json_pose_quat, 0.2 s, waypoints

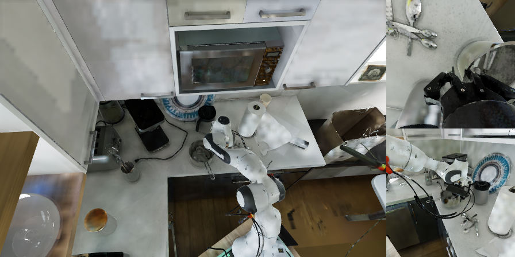R 663 -170 70, 12 13 -99, -19 98 10, 40. Camera 115 309 1439, 45 -28 -85, -53 -85 0
{"arm": {"position": [0.663, -0.170, 0.070], "rotation": [0.063, -0.092, 0.992, 0.059], "gripper": 0.040}}

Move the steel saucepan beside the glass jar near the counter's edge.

{"arm": {"position": [0.657, -0.170, 0.068], "rotation": [0.062, -0.090, 0.992, 0.056], "gripper": 0.041}}
